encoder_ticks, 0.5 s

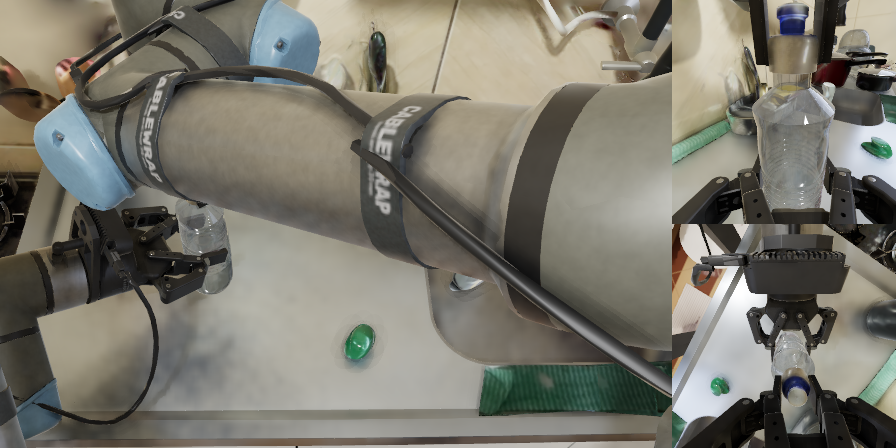R joints -37 -112 -95 -65 89 -70, 476 87 218, 0 -1 -100, 85 53 0, 33. L joints -69 -144 -143 48 22 58, 477 84 107, 50 -81 -31, -85 -52 -1, 59. Camera -10 -26 830, 58 -7 -81, -3 -100 6
1622,773,972,1310,3059,1255,33,1259,407,423,2589,2303,2712,59

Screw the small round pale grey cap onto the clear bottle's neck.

1622,766,967,1320,3059,1256,0,1258,400,428,2596,2304,2709,19
